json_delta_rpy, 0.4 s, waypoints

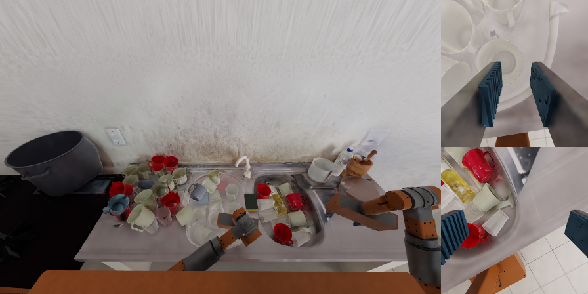R 351 -486 311, 30 -17 -94, -50 -87 0, 87. L 363 -64 178, 25 -4 -97, -17 -99 0, 25. Base. Camera 56 1 925, 77 1 -63, 1 -100 -1

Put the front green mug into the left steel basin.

{"right": {"position": {"x": 0.2, "y": 0.0, "z": 0.3}, "rotation": {"roll": -0.1, "pitch": -0.1, "yaw": 0.0}, "grip": 1.00}, "left": {"position": {"x": 2.4, "y": 0.7, "z": 26.3}, "rotation": {"roll": 0.0, "pitch": -0.1, "yaw": -0.1}, "grip": 0.30}}
